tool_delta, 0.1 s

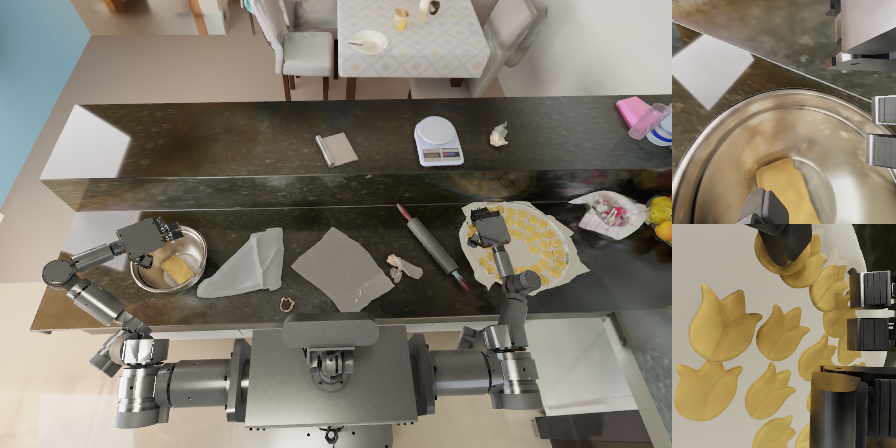R 579 1226 692, 0 96 28, -38 26 -89, 39, tips -60 -67 136, -68 -113 135, -44 -130 133, -6 -90 63. L -573 1063 535, -35 93 12, 45 6 89, 75, tips -58 71 137, -72 152 129, -52 182 130, -11 105 32. Camera 1257, 1 86 51, 100 -2 0

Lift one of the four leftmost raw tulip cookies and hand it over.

R512499501503507522503t500500500m500500500r500500500 L499500503500500501501t500500500i500500500m500499500r500500500
